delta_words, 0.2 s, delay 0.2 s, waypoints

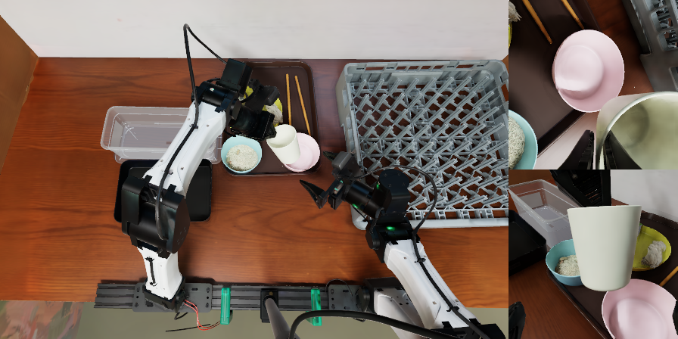R 145 721 256, -74 26 62, 65 2 76, 91. L 40 725 357, 62 78 7, 72 -53 -46, 6. Camera 903, -1 94 34, 100 1 0

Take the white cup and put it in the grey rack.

R left 14 up 7 away 10 ccw 5 L left 14 up 9 near 15 tipnear 3 cw 1 tipright 5 close 6
